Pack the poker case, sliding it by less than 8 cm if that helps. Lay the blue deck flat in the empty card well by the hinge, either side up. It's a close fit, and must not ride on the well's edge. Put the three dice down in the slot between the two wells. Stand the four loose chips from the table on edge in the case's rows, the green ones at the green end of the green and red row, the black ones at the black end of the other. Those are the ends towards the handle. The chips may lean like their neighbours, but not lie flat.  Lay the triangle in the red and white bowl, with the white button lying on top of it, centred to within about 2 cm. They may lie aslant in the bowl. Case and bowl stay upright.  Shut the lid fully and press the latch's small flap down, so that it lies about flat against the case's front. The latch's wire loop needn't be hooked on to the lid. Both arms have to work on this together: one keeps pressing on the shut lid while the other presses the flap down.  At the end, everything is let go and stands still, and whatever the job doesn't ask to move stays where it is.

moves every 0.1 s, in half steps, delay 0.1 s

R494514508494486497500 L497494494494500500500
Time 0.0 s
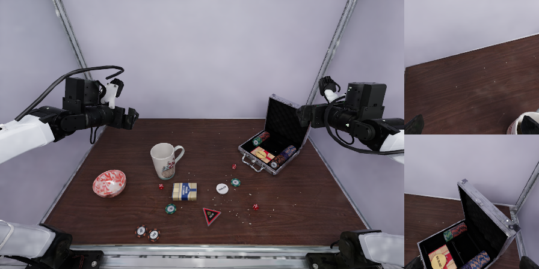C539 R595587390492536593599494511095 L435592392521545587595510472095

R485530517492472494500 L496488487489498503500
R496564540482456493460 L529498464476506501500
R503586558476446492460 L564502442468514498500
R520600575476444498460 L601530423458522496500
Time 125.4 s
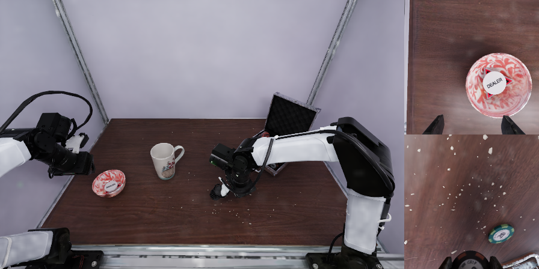C539 R539653358513595527459480589038 L402629356501591542600498502057

R623432612481452460490
R629444612474452458490
R622464607468456461490
R611472604470460465490
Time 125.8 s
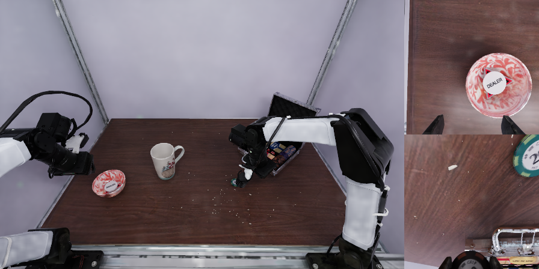C539 R559648369530594518445502583038 L402629356501591542600498502057

R577474592485472481490
R551472582500484494490
R517470561510490504490
R496468551515492507490
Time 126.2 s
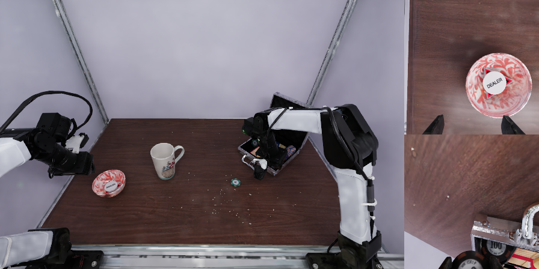C539 R577648380543590503439527575038 L402629356501591542600498502057

R485472545517494509490
R482474542517494509490
R482474542518496507490
R482474542518496507490
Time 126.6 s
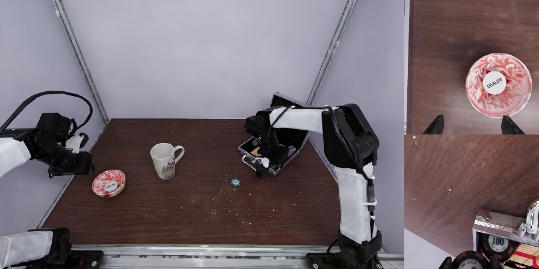C539 R578648381543590503438527573038 L402629356501591542600498502057

R484478538518498507490
R489484529514498506490
R493492518510500504490
R494492511506500503490
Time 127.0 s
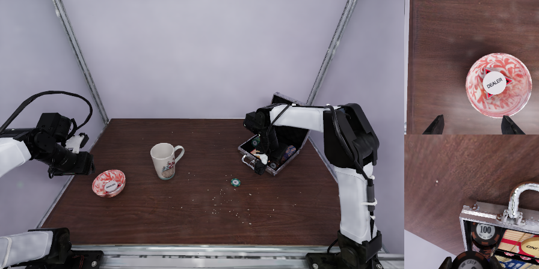C539 R576646385541591509436522574038 L402629356501591542600498502057

R496492507
R498494504
hold
hold
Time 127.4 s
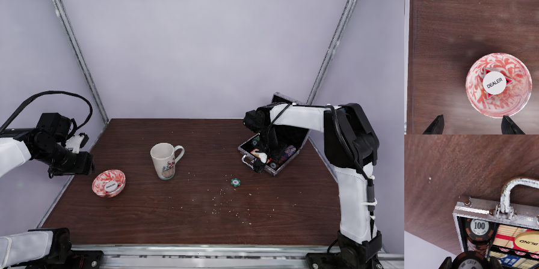C539 R576645386540591511436520574038 L402629356501591542600498502057

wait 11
R500514506503500500490
R498532513506500503490
R501546513
R505562509503500500490
R513562499497502497490
R514560495493502496490
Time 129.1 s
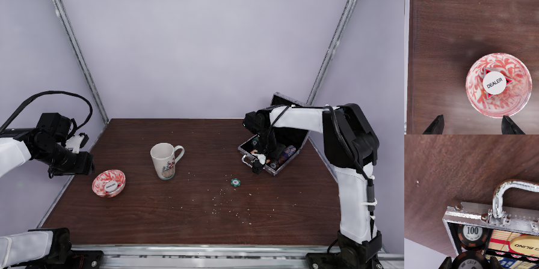C539 R575648388539591514435516575038 L402629356501591542600498502057

R514552495493502496490
R514548492492500494490
R513540490492500494490
R511536492493500496490
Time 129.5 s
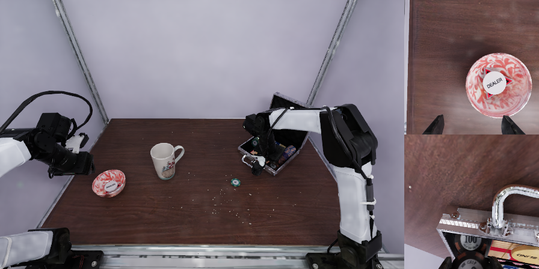C539 R575651388539591514436516575038 L402629356501591542600498502057

R510534490493500496490
R510534490493500496490
R510532490493500496490
R507520496494500497490
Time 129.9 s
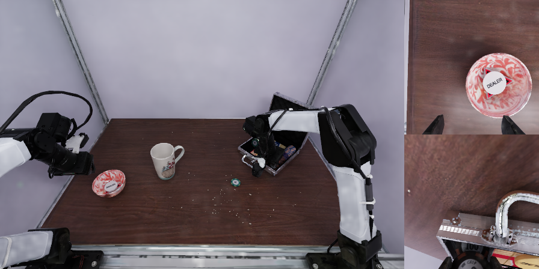C539 R576653387540591512436518575038 L402629356501591542600498502057

R503506500
hold
R499496501
R497496500
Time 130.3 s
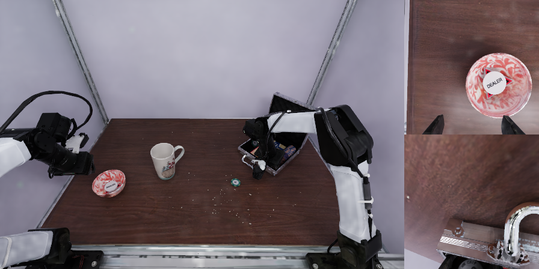C539 R577656387541591510436520574038 L402629356501591542600498502057

R499496501
R499496501
R497496500
R497496500
R497496500
R499496501
R499496501
R499496501
R499496501
R499496501
R499496501
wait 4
R499498499500500500514
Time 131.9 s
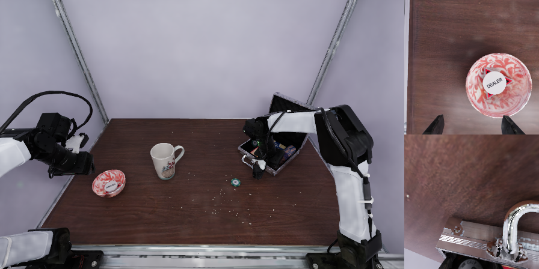C539 R577655387541591510436520574038 L402629356501591542600498502057

R499500499500500500507
R500500500500500500505
R499500501
hold
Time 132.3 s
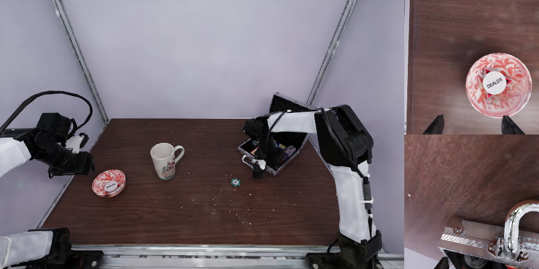C539 R577655387541591510436521574045 L402629356501591542600498502057

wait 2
R497484486496502501500
R496468473490504501500
R470442463488512520500
R444422456488520537500
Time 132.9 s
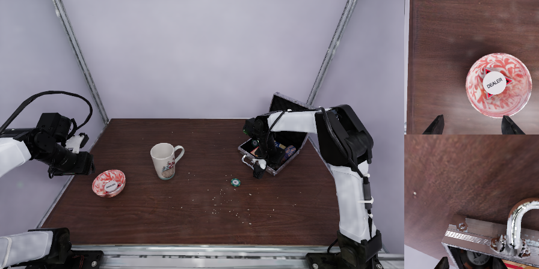C539 R577654386541591508437522574045 L402629356501591542600498502057

R409430460487534568500
R386442462485542592500
R381468465479546606506
R382486469475548610506
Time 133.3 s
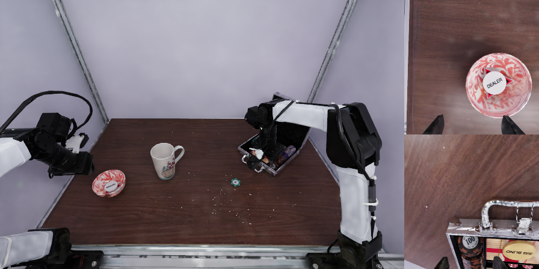C539 R566644383516599501441508581045 L402629356501591542600498502057

R389498476472548613509
R389504476471544614505
R387504478469538615506
R389500482471534617500
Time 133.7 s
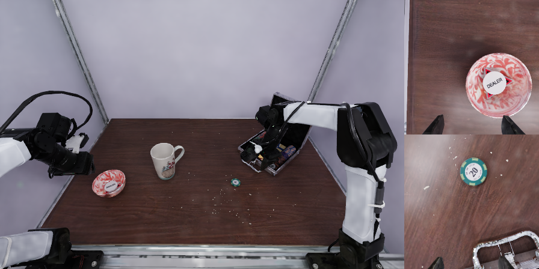C539 R556646379470595490460497592055 L402629356501591542600498502057

R401500484472528607500
R416500481471524597500
R438502482476516573500
R458512479476512550500
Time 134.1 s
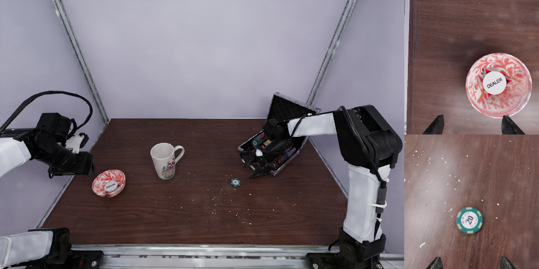C539 R546651374433573485476498597057 L402629356501591542600498502057

R473512484481506532500
R482508487485504522500
R486500491490504518500
R489498491490504515500
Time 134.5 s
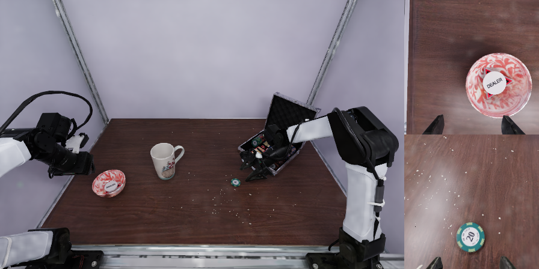C539 R543652373425564483479500598057 L402629356501591542600498502057

R492500489490502513500
R492500489490502513500
R493500490491502511500
R495502491493502510500
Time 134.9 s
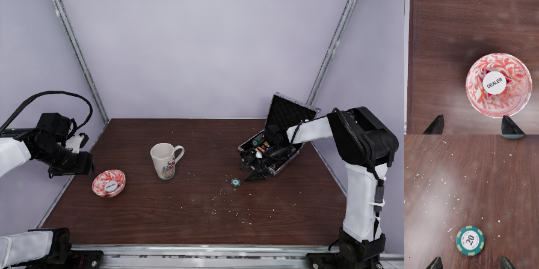C539 R542652373423561483480501598057 L402629356501591542600498502057

R497500497496500507500
hold
hold
hold
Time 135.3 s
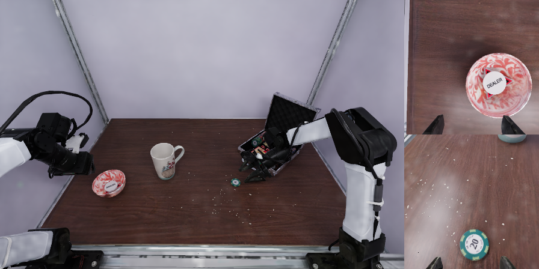C539 R542653372420558482480504598057 L402629356501591542600498502057

hold
R484498507504502499500
R467500512508504500500
R455516507508502500500
R449534499506500500500
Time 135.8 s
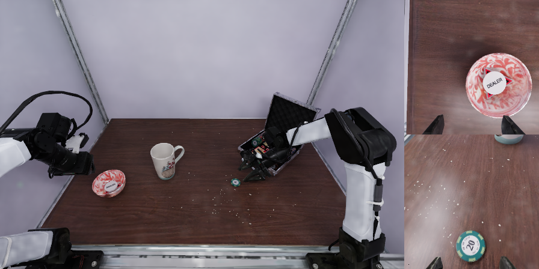C539 R541653373420557483482503598057 L402629356501591542600498502057

R462548489
R482558490
R497554491497500494500
R502546493497500494500
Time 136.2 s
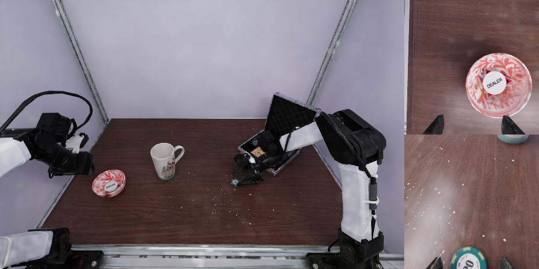C539 R536658372419556483481502598057 L402629356501591542600498502057

R500532494
R500520497
R500516497503500494500
R502516496502500493500
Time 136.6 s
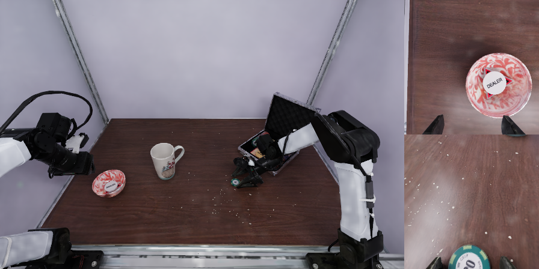C539 R535661371419556482481503598057 L402629356501591542600498502057

R502516496502500493500
R502516493502500493500
R502516493502500493500
R502514493500500494500
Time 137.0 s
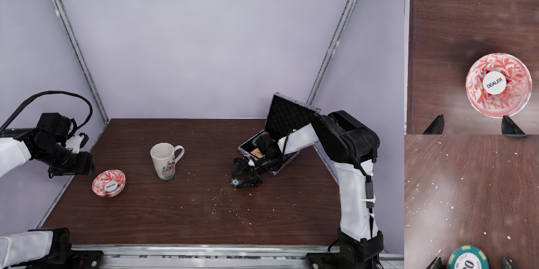C539 R535661372419555483481502598057 L402629356501591542600498502057

R503514494499500493500
R504514493497502491473
R504514493497500491473
R504512493497500491482
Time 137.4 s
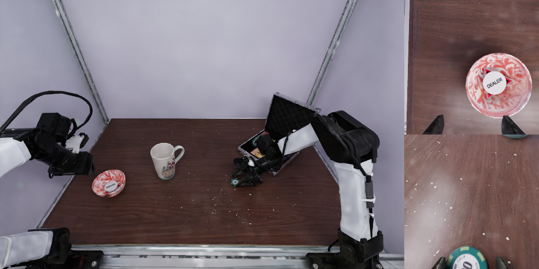C539 R535661372418555483480501598043 L402629356501591542600498502057

R506512494499500493493
R506512494499500493493
R504512493499500493493
R504512493499500493490
R504512493499500493490
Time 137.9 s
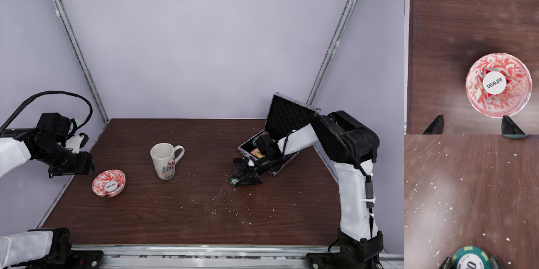C539 R535661372418555483480501598038 L402629356501591542600498502057

R504512493499500493490
R504510493499500493490
R504512493499500493490
R504512493499500493490
R504510493499500493490
R504510493499500493490
R513496485493500487490
R520482475491500481490
R542454498505496462490
R564424527522492445490
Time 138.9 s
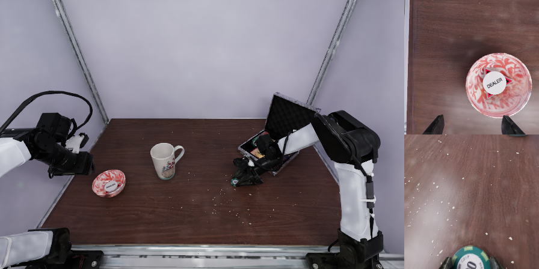C539 R536661371421558482481504598038 L402629356501591542600498502057

R586408587551484429490
R596394635575474420490
R601398661585468413490
R612412667583468407490
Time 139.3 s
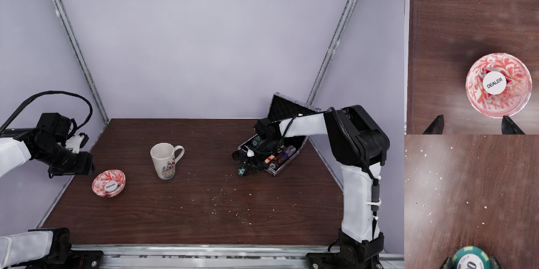C539 R544653382446584493473491596038 L402629356501591542600498502057

R615434661571468401490
R612454661563470398490
R599476649553474402490
R585480640546478409490
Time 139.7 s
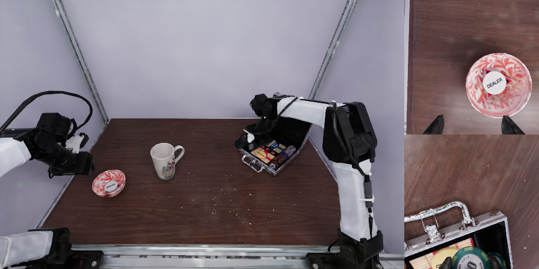C539 R557644407487597521453475584038 L402629356501591542600498502057

R551486606534482437490
R525492578523488464490
R513486543515492483490
R505474534514494495490
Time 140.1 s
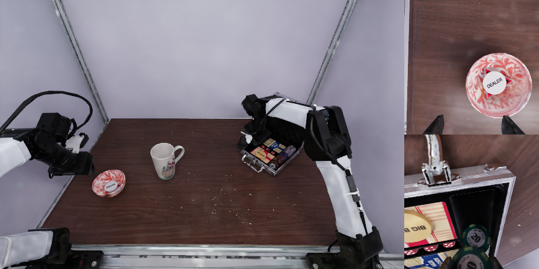C539 R564649420514594532439483577038 L402629356501591542600498502057

R499462531514496500490
R496460531514496503490
R498460530514496503490
R497462528513496505490
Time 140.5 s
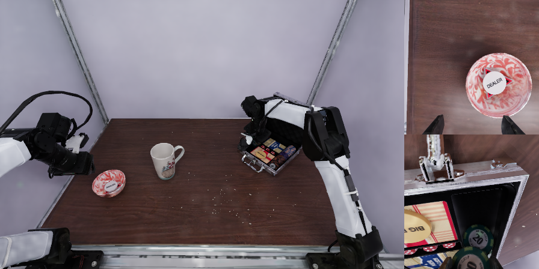C539 R564649420517593532438484577038 L402629356501591542600498502057

R497466525511498503490
R500474520508498503490
R503484511506500503490
R503494503
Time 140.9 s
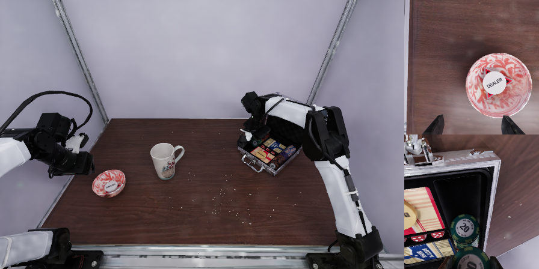C539 R563645423515592537437480575038 L402629356501591542600498502057

hold
R502498496
R503498497
R503498497
R503498497
R502500496
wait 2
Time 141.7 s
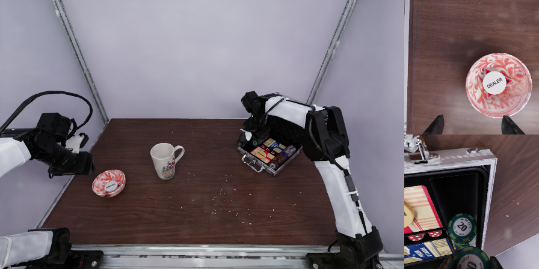C539 R563645424515591538436480574038 L402629356501591542600498502057

R501496499
R500494500
R500492500
R499492501
R497492500
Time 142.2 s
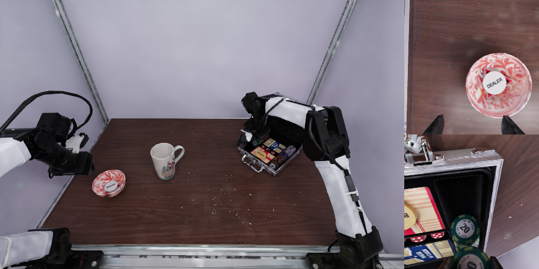C539 R564646423515592537436480575038 L402629356501591542600498502057

R497494500
hold
hold
hold
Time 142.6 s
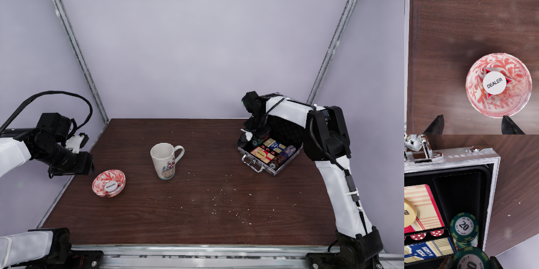C539 R564645423515592538437480575038 L402629356501591542600498502057

hold
R497514508504498502490
R495526518510498504490
R498540516508498503490
R504546513506498503490
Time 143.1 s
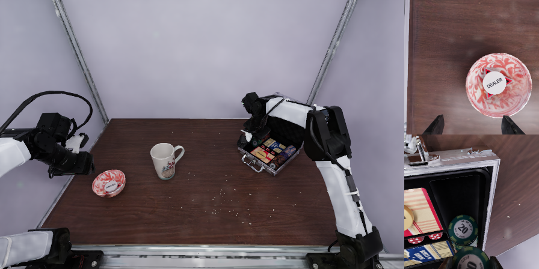C539 R563647424514591539437478574038 L402629356501591542600498502057

R505542509501498501490
R507538504
R504528504
R501522501
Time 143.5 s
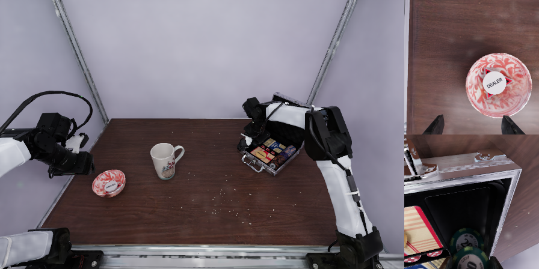C539 R564653424513591539437477575038 L402629356501591542600498502057

R500512503
R500508503
R501510501
R501508501
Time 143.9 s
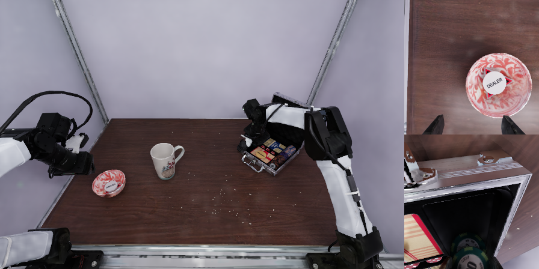C539 R565654424513591540437476574038 L402629356501591542600498502056

R501508501
R501508499
R501508499
R501508499
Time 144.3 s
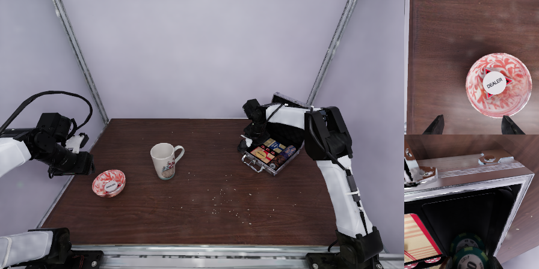C539 R565654424513591540436476573038 L402629356501591542600498502056

R501504499
R500504500
R500504500
R500504500
R500504500
hold
R500504500
R500504500
hold
R500504500
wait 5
R500504500499502499514
R500504500499502499507
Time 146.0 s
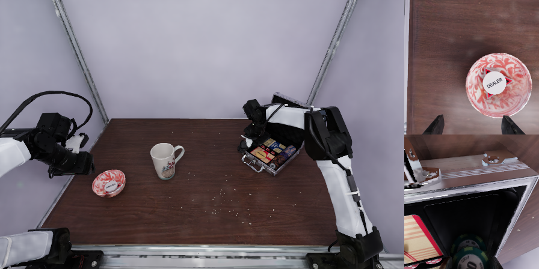C539 R565654424513591540436477573038 L402629356501591542600498502056

R500502500499500499505
hold
hold
hold
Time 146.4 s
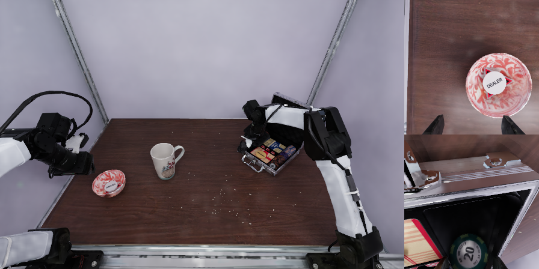C539 R565655424513591539436477574044 L402629356501591542600498502056

hold
R497486489496502501500 L499484490497496500500
R495472477492504500500 L498468483494492500500
R496436473494514514500 L536444488501496501500
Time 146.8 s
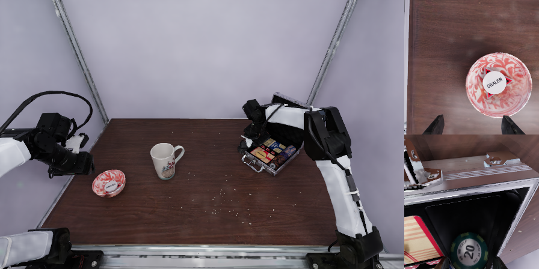C539 R565654424513591539436478574044 L402629355500591541600498502056

R498406472498524527500 L571424499513500502500
R522390474505546551500 L631436513523514498500
R539364480511564570500 L659452522527520494500
R567354486515578582500 L675474526526526492491
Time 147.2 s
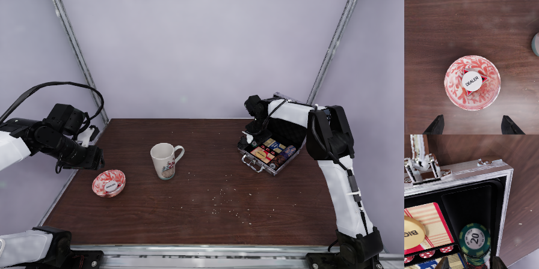C539 R565647421508594534447475581044 L417621355505589546600499491056

R581368481514582587500 L682482539529528489491
R581396475509578588509 L686488549530528488482
R573414475505574589509 L690488554531528484488
R570416480508570592512 L694488555530530482480
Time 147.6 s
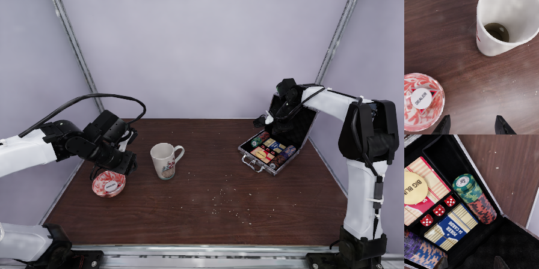C539 R582629419490591541496459591050 L446623356517586548594500467041

R573410483509570594507 L697488555532532481488
R575408480511568595509 L698490557529534481481
R577402482512564596506 L700492555529536481488
R580402482515560597505 L698496557527540479485
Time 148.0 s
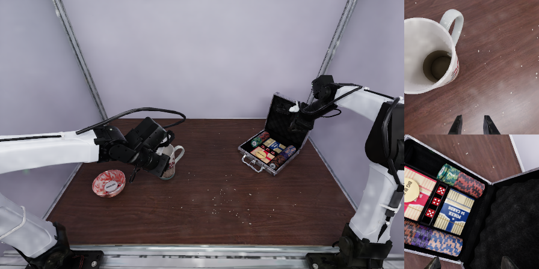C539 R598620415472583549545467583062 L475627360530581550587499450018

R592404484515560594500 L700498552526544481493
R625418480508564584500 L697502550523546481489
R642430478505564572500 L701502548522548479495
R626450482505552548500 L697506550519550479500
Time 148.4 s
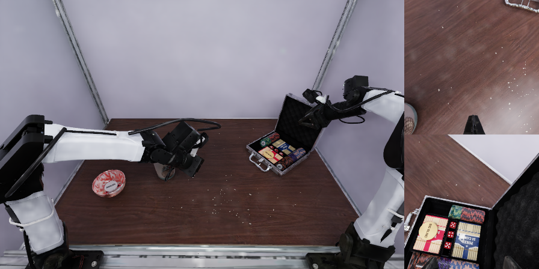C539 R609610413452563561574492567065 L502633367543576549575500434000

R599468482504538527500 L694510550519552479500
R540472492508516514500 L674512558515548481500
R508476500511506506500 L657514563513544482500
R500476500511502503500 L612500565510528485500
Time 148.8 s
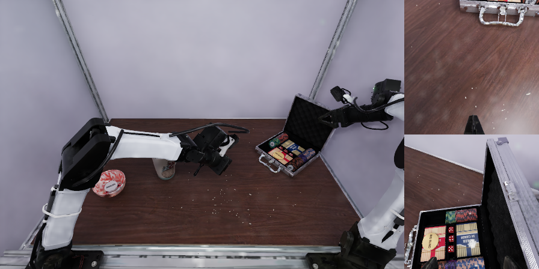C539 R625608410457559569586506550065 L526639374555571543562500421000

R500476500513500502500 L571488568509514486500
R500478500513500499500 L527482552506506492500
R500478500513500499500 L508478537506502494500
R500478500511500500500 L500486520
